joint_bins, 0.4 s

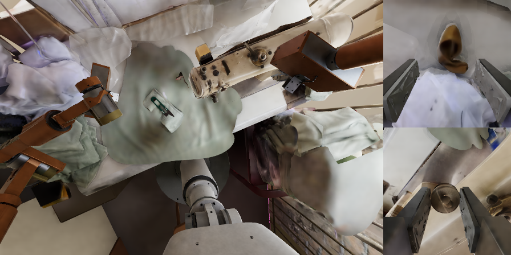R joints 156 -68 -120 -107 73 125 -75, 391 -222 246, 10 8 -99, 47 88 12, 20. L joints 57 82 -45 -103 -24 124 40, 393 355 70, 9 34 -94, -97 24 -1, 44. Camera 276 73 680, -4 -7 -100, -6 -100 8

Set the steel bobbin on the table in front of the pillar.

133 151 96 98 159 109 110 29 128 128 128 128 128 128 128 134
